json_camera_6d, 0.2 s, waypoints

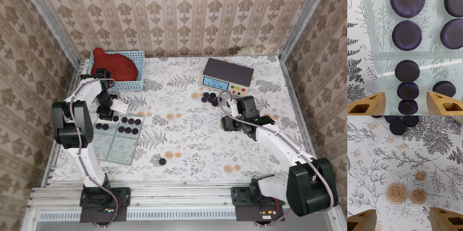R 250 22 959, -11 -5 99, 96 -25 10, 50. L -289 -9 1041, 3 49 87, -18 86 -48, 40. Camera 944, -4 -49 -87
{"right": {"position": [0.250, 0.022, 0.959], "rotation": [-0.241, -0.967, -0.081, 0.964, -0.249, 0.098], "gripper": 0.050}, "left": {"position": [-0.289, -0.009, 1.041], "rotation": [0.983, 0.143, -0.115, -0.181, 0.857, -0.482], "gripper": 0.040}}

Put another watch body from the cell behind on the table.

{"right": {"position": [0.250, 0.022, 0.959], "rotation": [-0.241, -0.967, -0.082, 0.964, -0.249, 0.097], "gripper": 0.050}, "left": {"position": [-0.286, -0.001, 1.054], "rotation": [0.982, 0.142, -0.126, -0.186, 0.853, -0.487], "gripper": 0.040}}
